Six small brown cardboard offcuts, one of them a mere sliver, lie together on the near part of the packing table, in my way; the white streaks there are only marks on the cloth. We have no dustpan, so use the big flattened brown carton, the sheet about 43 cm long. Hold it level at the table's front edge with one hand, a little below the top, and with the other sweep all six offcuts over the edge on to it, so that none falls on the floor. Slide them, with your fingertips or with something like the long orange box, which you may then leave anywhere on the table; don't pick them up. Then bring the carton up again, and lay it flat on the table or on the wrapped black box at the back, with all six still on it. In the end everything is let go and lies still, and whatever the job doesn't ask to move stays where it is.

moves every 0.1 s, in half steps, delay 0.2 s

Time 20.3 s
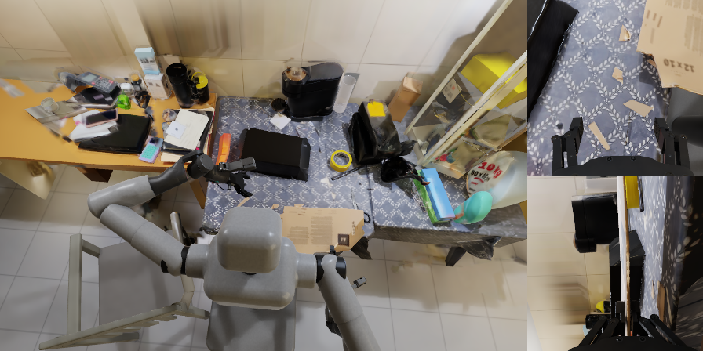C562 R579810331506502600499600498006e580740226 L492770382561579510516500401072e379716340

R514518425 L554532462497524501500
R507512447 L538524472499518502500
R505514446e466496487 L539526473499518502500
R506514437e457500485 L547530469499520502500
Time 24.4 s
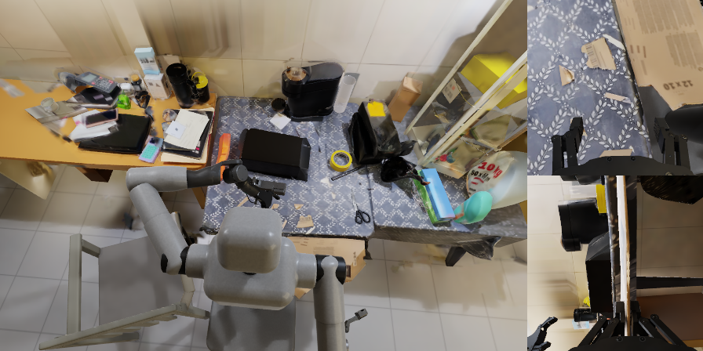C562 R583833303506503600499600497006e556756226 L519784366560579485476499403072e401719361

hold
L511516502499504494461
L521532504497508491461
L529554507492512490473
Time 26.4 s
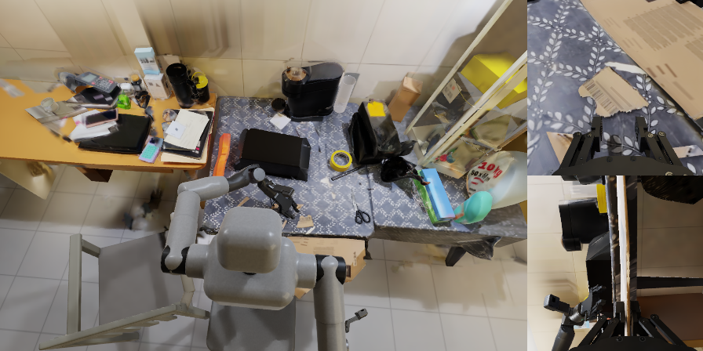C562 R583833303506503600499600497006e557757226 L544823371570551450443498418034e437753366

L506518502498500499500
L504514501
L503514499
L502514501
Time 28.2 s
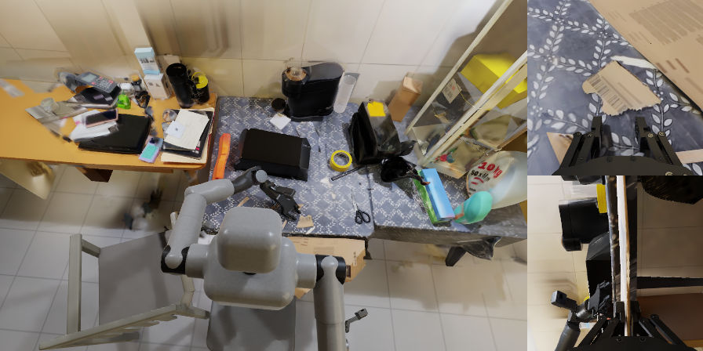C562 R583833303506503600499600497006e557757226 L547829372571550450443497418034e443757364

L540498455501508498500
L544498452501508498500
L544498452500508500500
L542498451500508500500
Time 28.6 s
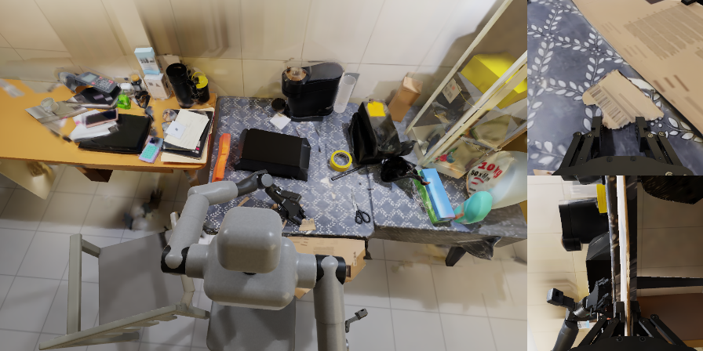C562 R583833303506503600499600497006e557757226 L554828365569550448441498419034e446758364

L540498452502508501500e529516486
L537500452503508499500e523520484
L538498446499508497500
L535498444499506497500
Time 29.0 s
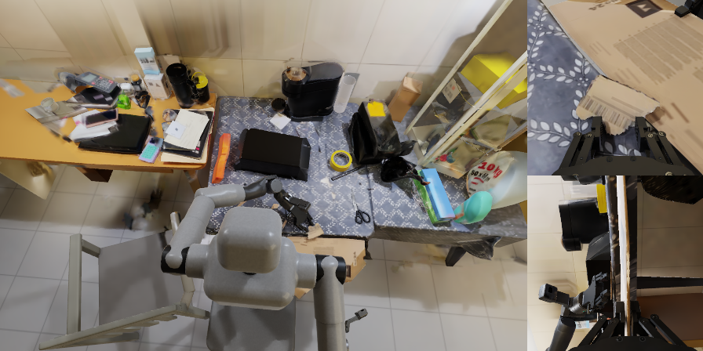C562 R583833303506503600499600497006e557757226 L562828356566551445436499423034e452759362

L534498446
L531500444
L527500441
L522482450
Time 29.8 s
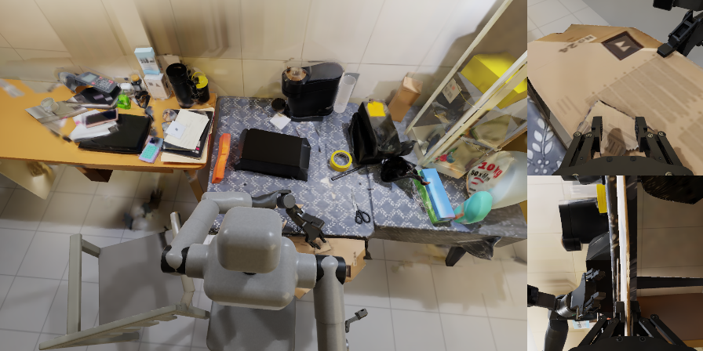C562 R583833303506503600499600497006e557757226 L572824336564550442433500426034e455762359

L442498540499488502500
L444498540499488502500
L444496540500486500500e431504499
L440496539498486499500e427506494
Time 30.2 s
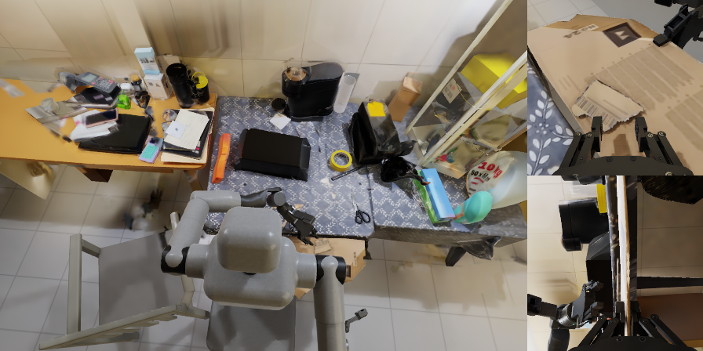C562 R583833303506503600499600497006e557757226 L563823341568550446438499421034e443763361

L443496539498486499500
L444498540500486500500
L441496542500486500500
L442498540499488502500
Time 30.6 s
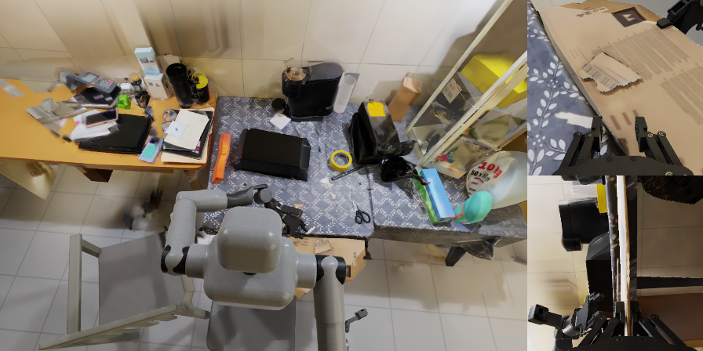C562 R583833303506503600499600497006e557757226 L551823348572550452446499416034e430763360

L442496540498488499500
L443496539498488499500
L447498536499488502500
L467496521500492500500
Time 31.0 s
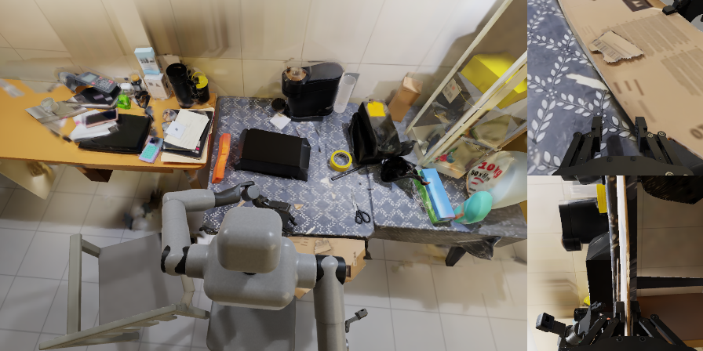C562 R583833303506503600499600497006e557757226 L540823356576550458453498412034e419761359

L473502518500494500500e476506486
L475506519e478508486
L475508519500494500500
L479506517
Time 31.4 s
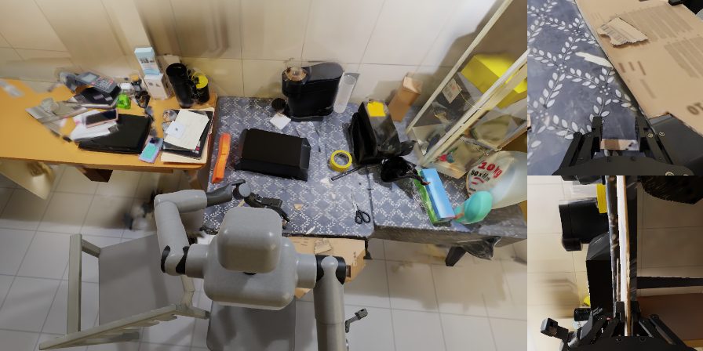C562 R583833303506503600499600497006e557757226 L533823360577550461457497410034e412761357

L483506515
L488504511500496500500
L488508511
L490510508
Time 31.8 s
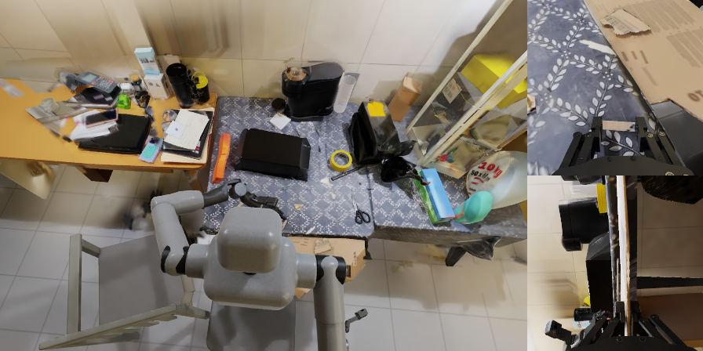C562 R583833303506503600499600497006e557757226 L529825362578550463459497409034e409761355

L492512509
L491510506
L494506506
L496502502
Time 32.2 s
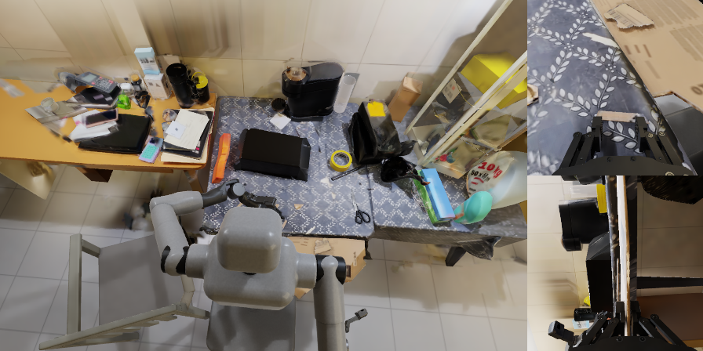C562 R583833303506503600499600497006e557757226 L528827364579550464460497408034e409762354

hold
hold
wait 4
L502506501500506500487
L502512504500510500487
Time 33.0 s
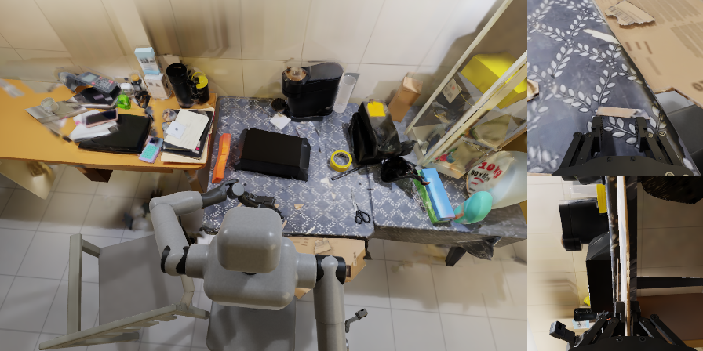C562 R583833303506503600499600497006e557757226 L527827364579550464460497408034e409762354

L518508498500506500492
L533502491
L551500479
L561500471
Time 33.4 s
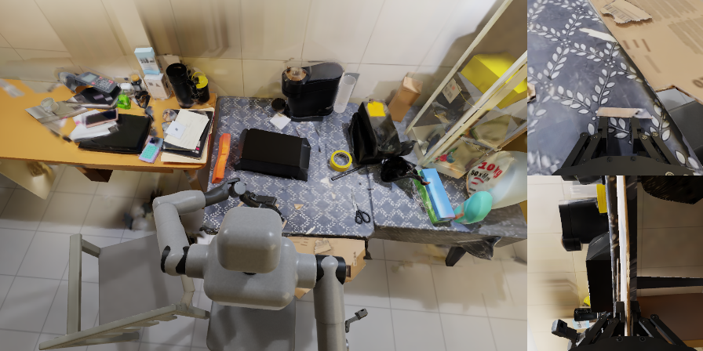C562 R583833303506503600499600497006e557757226 L529828364577550461456497410022e412762355

L566498467501506498500
L564498469501510498500
L563500470501516498500
L561500466502522501500
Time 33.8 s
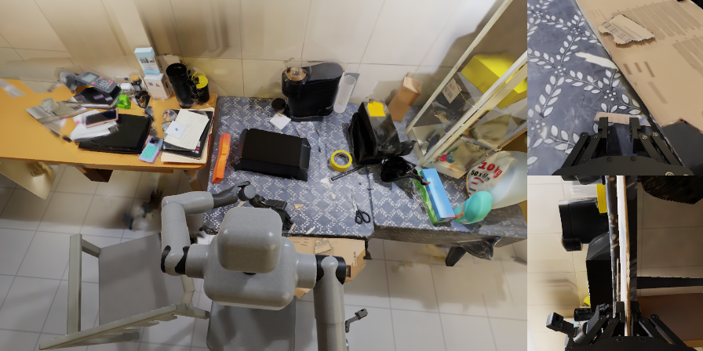C562 R583833303506503600499600497006e557757226 L540828358577550459454498411022e420765357

L561500466503524499500
L561498464503526499500e584508501
L557500461503526499500e585508495
L558500460501524498500
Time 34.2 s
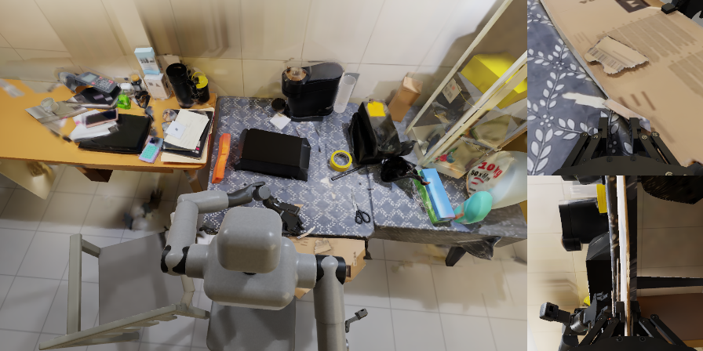C562 R583833303506503600499600497006e557757226 L552828351570550449441499419022e435766359

L555500457501520498500
L554500455501518498500
L541482460500510500500
L534464467499504502500
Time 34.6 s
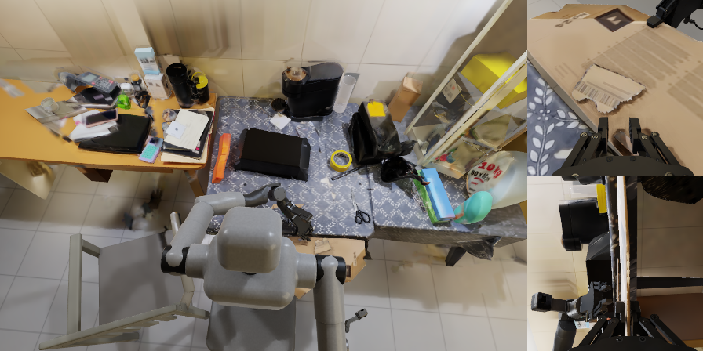C562 R583833303506503600499600497006e557757226 L562828344562550439430501429022e450766358

L509470504500496500500
L492484533501492498500
L472500560500484500500
L469498568499482502500
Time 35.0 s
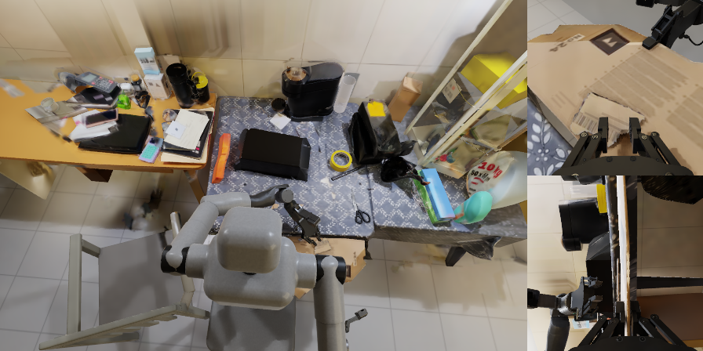C562 R583833303506503600499600497006e557757226 L567823339560550437427500431022e454765358

L466498569499482502500
L469496568498482499500
L468498570497480501500
L468498570499480502500
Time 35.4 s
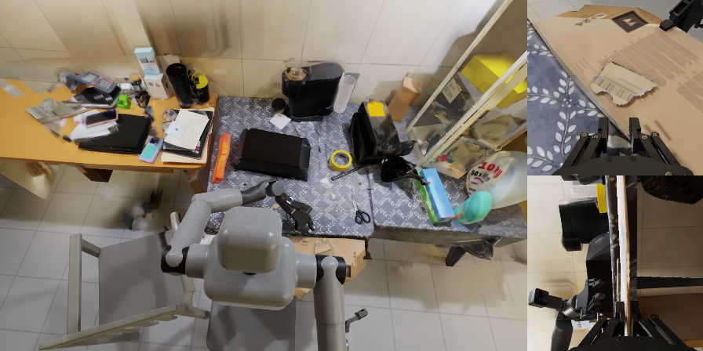C562 R583833303506503600499600497006e557757226 L560824352566550444436499423022e446765360

L469498568500482500500
L468496570500482500500
L468498570499480502500
L467498571499480502500e472504495
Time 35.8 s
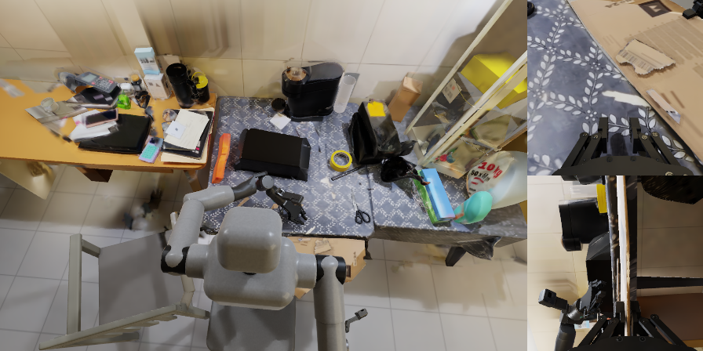C562 R583833303506503600499600497006e557757226 L554824365572550452446498416022e439764360

L467498571498480499500e474506495
L469498564498482499500
L479500542499488502500
L485502536500492500500
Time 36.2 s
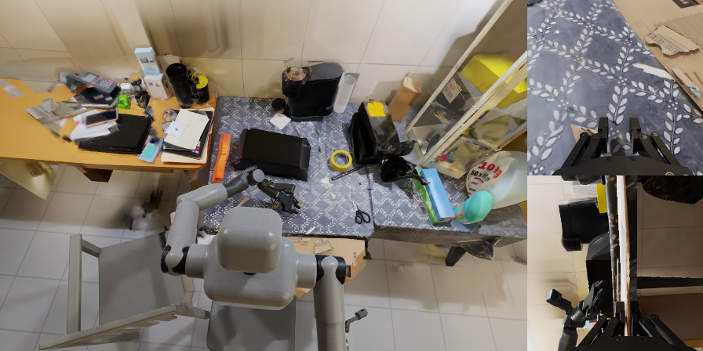C562 R583833303506503600499600497006e557757226 L547824378578550461457497410022e433764360

L485506536500492500500
L484508535500492500500
L489504527498494499500
L490504522
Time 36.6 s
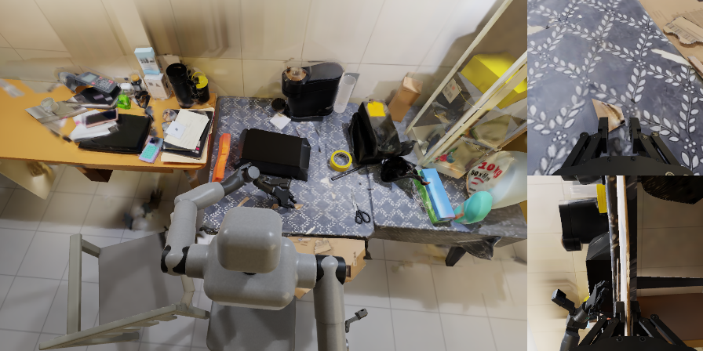C562 R583833303506503600499600497006e557757226 L543825385579550466463497407022e432764360

L493504517500496500500
L498504511
L499506509
L498510511
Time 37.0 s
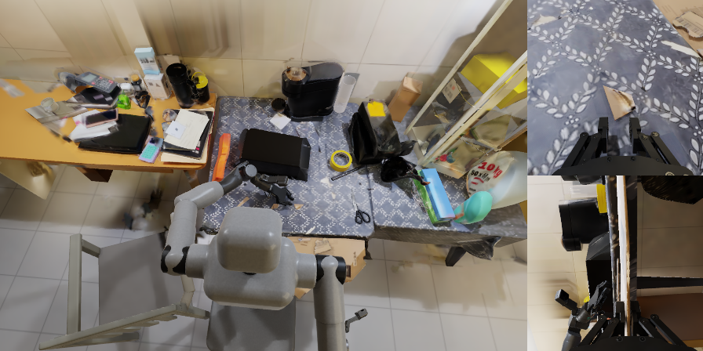C562 R583833303506503600499600497006e557757226 L541826389580550468465496406022e432764360

L500512507
L501508506
hold
hold
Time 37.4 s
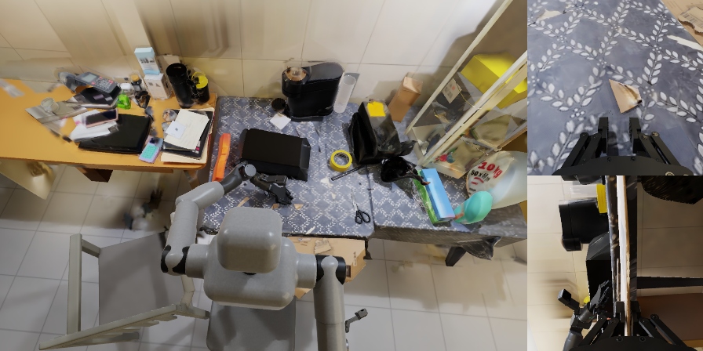C562 R583833303506503600499600497006e557757226 L541828391581550469466496406022e433765360

hold
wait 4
L503504499
L507508500498498499500
L518506488
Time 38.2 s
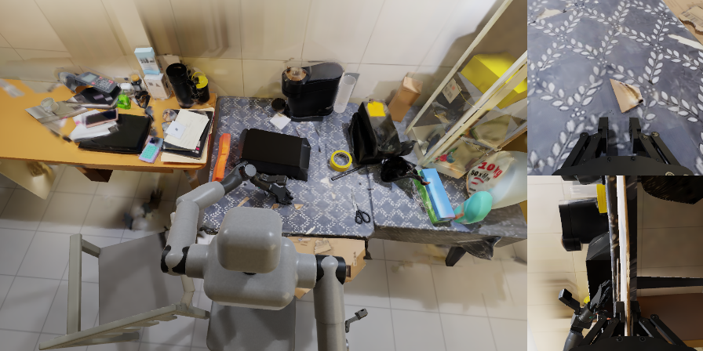C562 R583833303506503600499600497006e557757226 L541829391581550469466496406022e434765360

L527502477500502500500
L541498465500506500500
L547498459500508500500
L551498457500508500500
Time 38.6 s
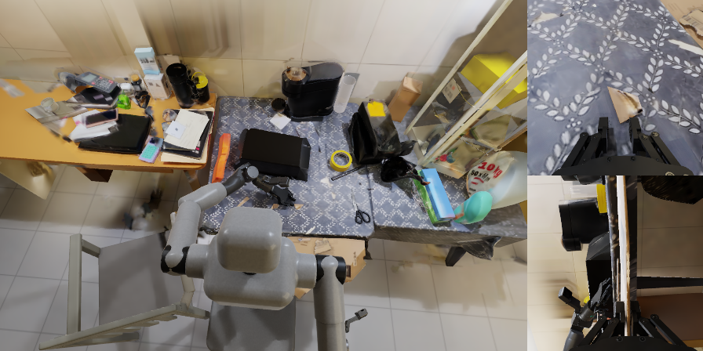C562 R583833303506503600499600497006e557757226 L545829388581550468465496406022e436766359

L549500459502506501500
L548500457502506501500
L548500457501506498500
L547500455501506498500
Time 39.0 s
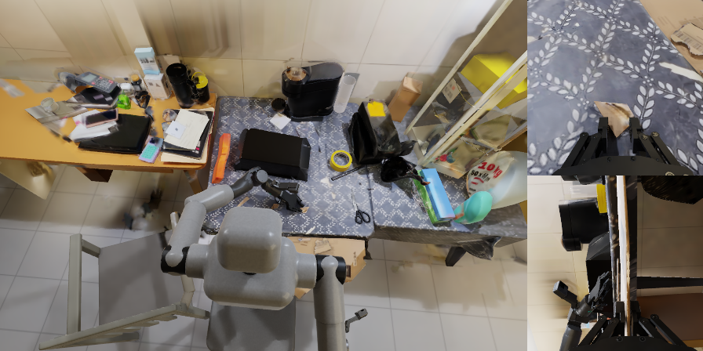C562 R583833303506503600499600497006e557757226 L554829380579550464461497408022e442766359

L544500455500506500500
L544500452
L544500452500506500500
L540500447500508500500
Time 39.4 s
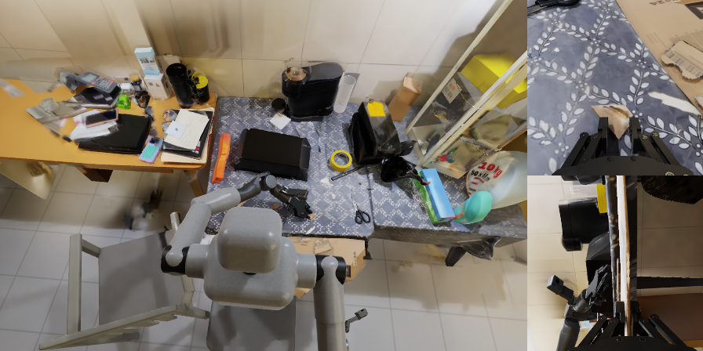C562 R583833303506503600499600497006e557757226 L564828372578550461457497410022e448767358

L539500449502506501500
L536500447502506501500
L535498444500508500500
L533500443
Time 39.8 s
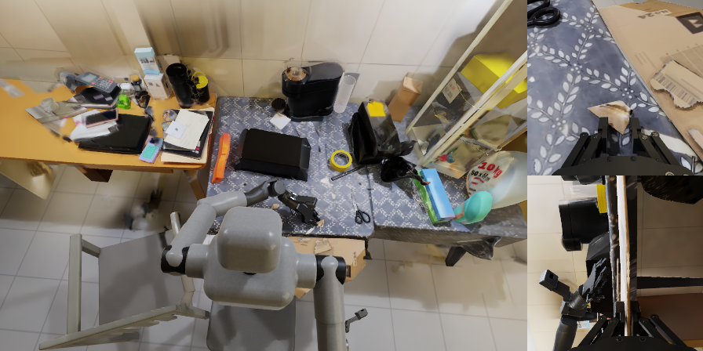C562 R583833303506503600499600497006e557757226 L572828362576550458453498412022e453768356

L531500444501502498500
L527500439501498498500
L527500439501496498500
L521502437501496498500
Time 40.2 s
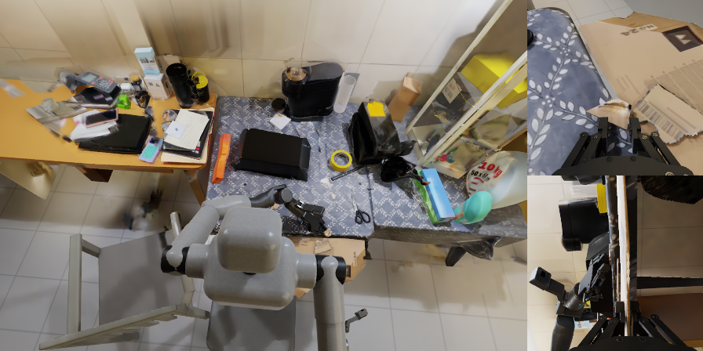C562 R583833303506503600499600497006e557757226 L578827351575550457451499413022e456769354

L517504439
L514484447
L512466457500498500500e492514490
L491472492e478510497
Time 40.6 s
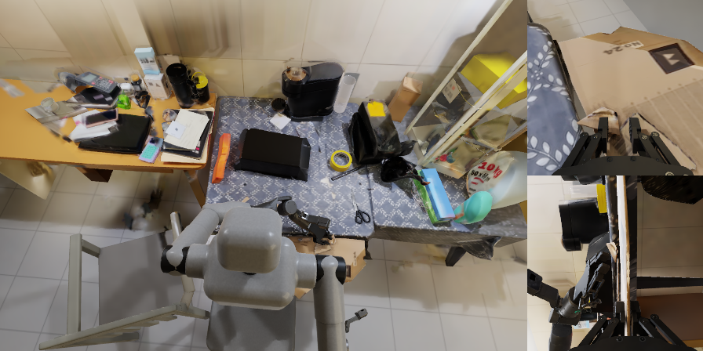C562 R583833303506503600499600497006e557757226 L582827341577550459453500412022e455772352

L469488520
L450502546
L445500550499498502500
L443500553
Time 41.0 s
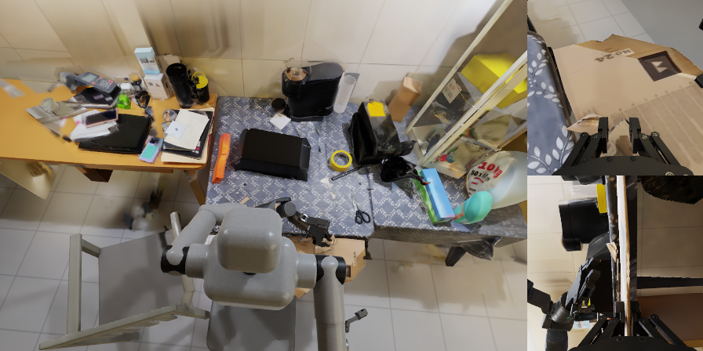C562 R583833303506503600499600497006e557757226 L580823339577550460454500411022e450774352

L443498553500496500500
L441498552
L441500552499496502500
L465500534
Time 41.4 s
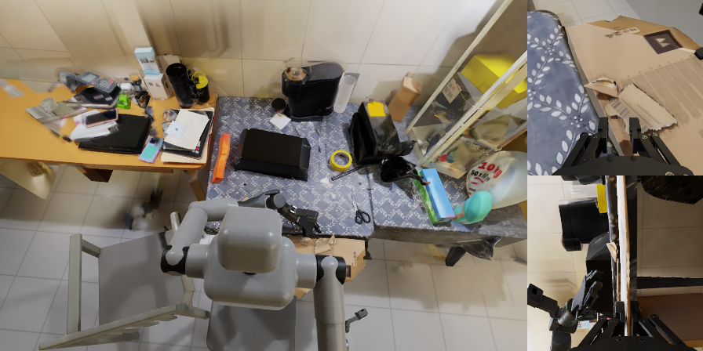C562 R583833303506503600499600497006e557757226 L569823348577550460455499411022e441772354

L465498534
L453498538
L440502556
L464500536
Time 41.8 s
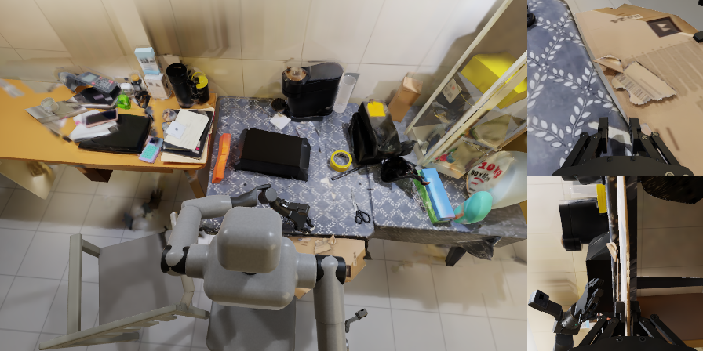C562 R583833303506503600499600497006e557757226 L560823355577550460455498411022e435771356

L464500536499496502500e476500496
L453498541e472500495
L442502555
L465502534
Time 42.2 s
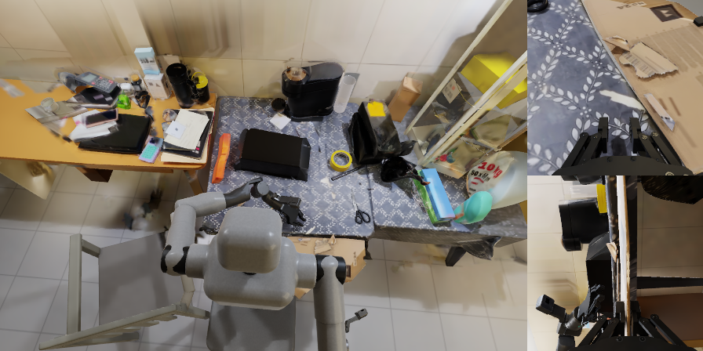C562 R583833303506503600499600497006e557757226 L551823362577550461456498410022e429769356

L464502536500496500500
L453498541
L438502557499496502500
L440500556
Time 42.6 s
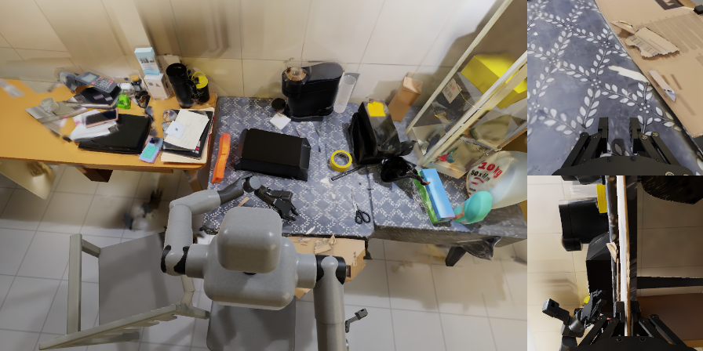C562 R583833303506503600499600497006e557757226 L543823369578550461457497410022e425768356

L442500555499496502500
L442500555
L464500536
L464502536
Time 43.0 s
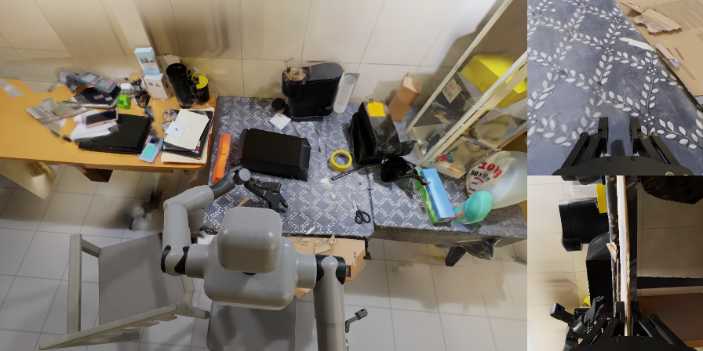C562 R583833303506503600499600497006e557757226 L531823379578550461458496410022e421766357

L458502537498498499500
L454502544
L465502534
L473508525
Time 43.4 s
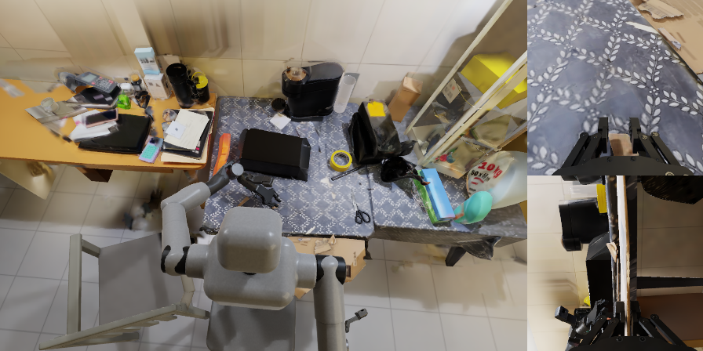C562 R583833303506503600499600497006e557757226 L524824386578549462458496409022e419764357

L479514520e502488508
L486514514e503488509
L487516513
L491512511
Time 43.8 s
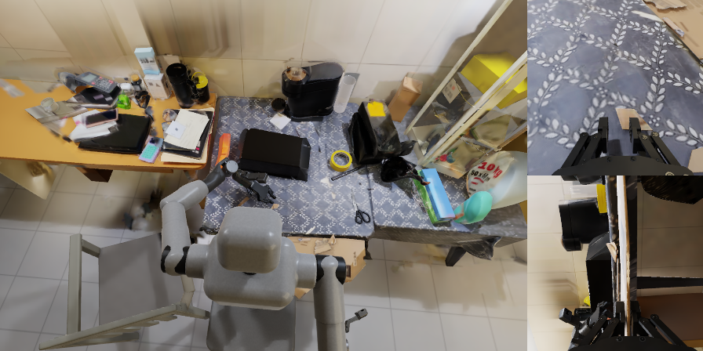C562 R583833303506503600499600497006e557757226 L519826391579549462459496409022e419763358

L493508507
L495510504
L499514502
L498516499
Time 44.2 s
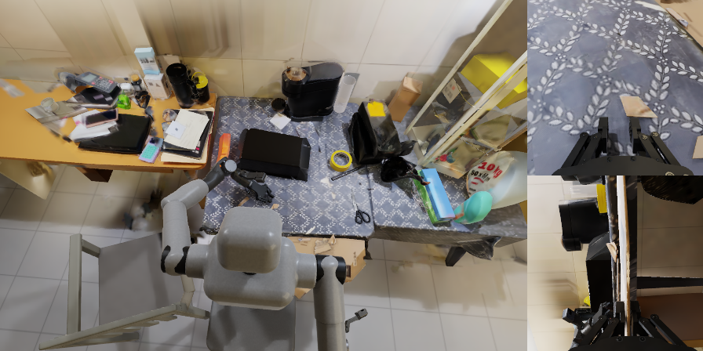C562 R583833303506503600499600497006e557757226 L517828393578550463459496409022e421763359

L498510499e501492506
L498506499e497490505
L499504502
hold
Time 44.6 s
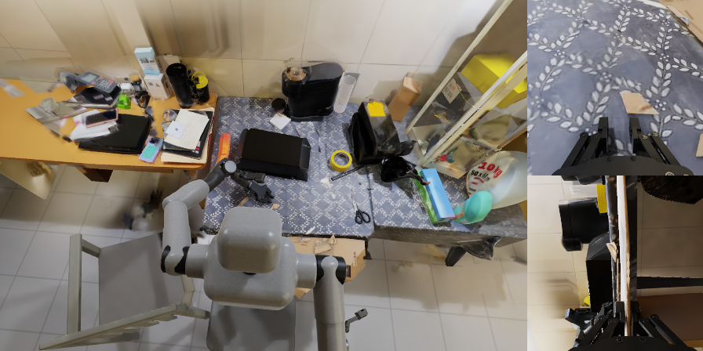C562 R583833303506503600499600497006e557757226 L517829393579549462459496409022e422763359

L499504502
L497504501
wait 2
L497500498
L496498495
L505498482501504503500
L516498472500508500500
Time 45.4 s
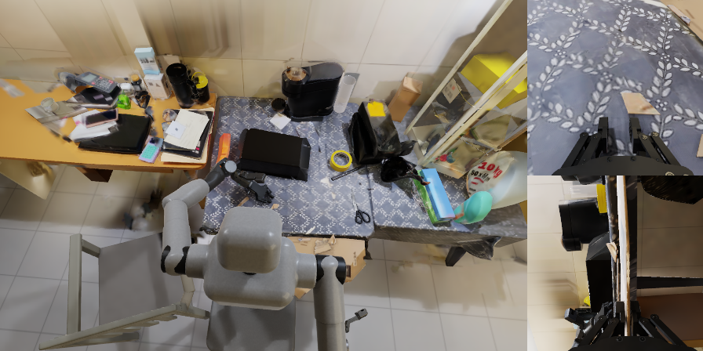C562 R583833303506503600499600497006e557757226 L517829393579549463459496409022e422762359

L529498457500516500500
L536498447500522500500e530492513
L539498442501526498500e536490515
L535498444503524499500
